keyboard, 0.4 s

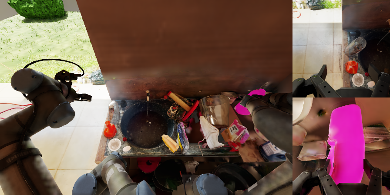R 842 695 582, 24 73 64, -94 0 35, 71. L -360 491 411, -2 87 48, 100 2 0, 88. Camera 911, -1 75 66, 100 1 0

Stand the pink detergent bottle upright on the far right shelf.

R> a4 r2 s11 i3 l1 x41
